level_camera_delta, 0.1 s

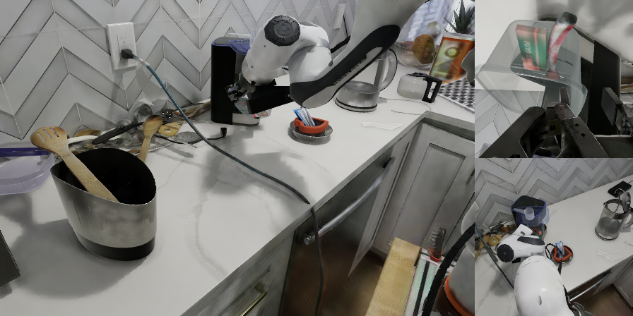R 33 341 907, -18 68 71, -90 18 -40, 39. Camera 455, 3 52 85, 100 -5 0

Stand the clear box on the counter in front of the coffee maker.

R499506507500500500501
